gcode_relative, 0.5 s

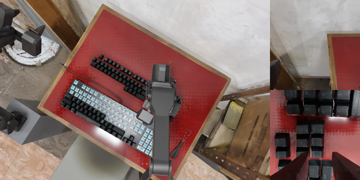R 369 -119 56, 1 1 -100, -100 -3 -1, 23. L 352 320 290, 78 3 -63, 2 -100 -2, 86. Camera 292 -84 890, 8 6 -99, 53 -85 0

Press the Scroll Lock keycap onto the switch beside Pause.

T1 G91 G1 X41.7 Y1.6 Z-17.1 A-0.2 B1.2 C0.5 S22.6
T2 G91 G1 X0.0 Y0.0 Z0.0 A0.0 B0.0 C0.0 S86.0
